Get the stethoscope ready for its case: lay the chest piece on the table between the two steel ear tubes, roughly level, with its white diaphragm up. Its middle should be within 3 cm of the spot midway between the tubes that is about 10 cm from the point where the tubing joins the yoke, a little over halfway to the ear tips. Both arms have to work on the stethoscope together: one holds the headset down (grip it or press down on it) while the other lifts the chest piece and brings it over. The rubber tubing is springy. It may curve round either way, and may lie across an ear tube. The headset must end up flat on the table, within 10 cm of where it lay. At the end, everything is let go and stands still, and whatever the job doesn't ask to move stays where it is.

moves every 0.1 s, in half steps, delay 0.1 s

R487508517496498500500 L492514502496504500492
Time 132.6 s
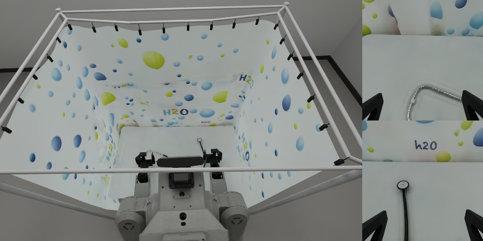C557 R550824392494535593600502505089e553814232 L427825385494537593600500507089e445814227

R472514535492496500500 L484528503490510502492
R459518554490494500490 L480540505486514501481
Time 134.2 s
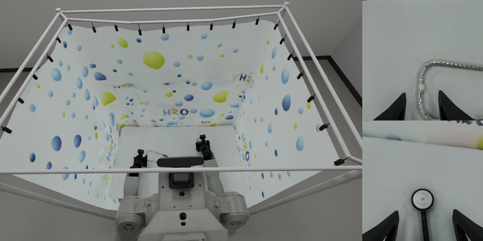C557 R533843419487559580599499516062e555823268 L421844389515560579598501481036e417815237

R491504514 L500506508496502500500
R489504513498498500500 L498506508
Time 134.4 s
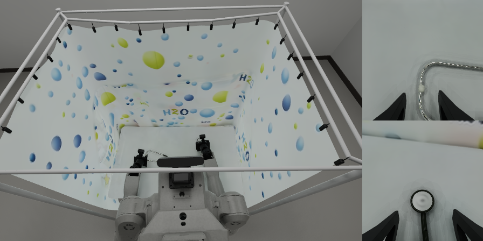C557 R533844420487560579599499516062e555823270 L421844390515560578598500480036e417815238

R489502511 L498508508498504500500
R490498507 L498504504
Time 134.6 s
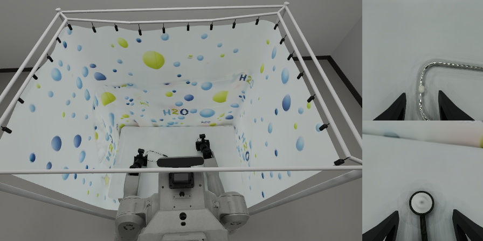C557 R533845421487561578599499517062e555823271 L421845390516561578598500480036e416815239

R492494504 L498502504
R492494502 L498500504
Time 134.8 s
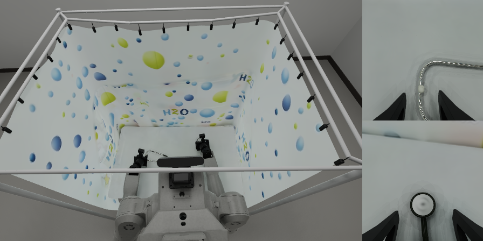C557 R533846421487561578599499517062e555823272 L421846390517561577598500479036e416815239

R492494502 L498500504
R492494502
R492494502
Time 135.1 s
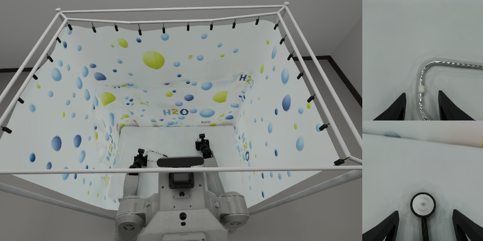C557 R533846421487561578599499517062e555823272 L421846390517561577598500479036e415815239

R496496502
hold
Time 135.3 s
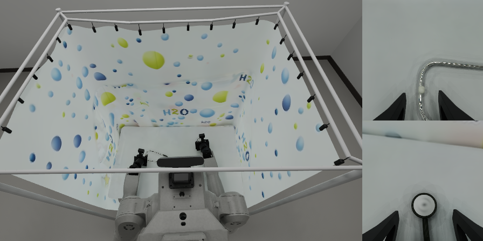C557 R532845422487561578598499517062e555823272 L421846390517561577598500478036e415815239

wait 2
R498502506 L500502502
R498504510 L500504506
R497506514 L502504510
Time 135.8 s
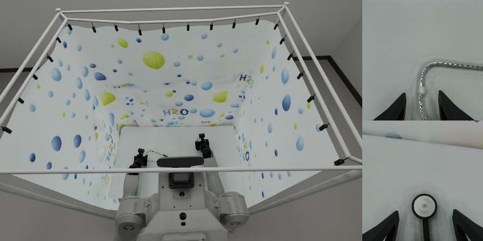C557 R532845422486561578598499517062e555823272 L421846391517561577598500478036e415815240

R498506510 L502502508
R498508508 L504502506
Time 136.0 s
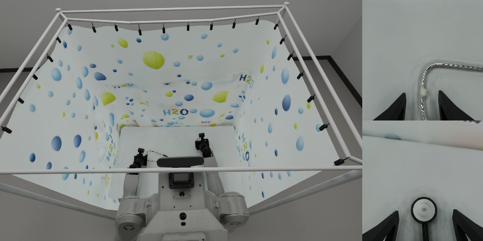C557 R532846423487561578598499517062e555823273 L421846392517561577598500479036e415815241

R496508510 L502504508
R496510510 L502506508
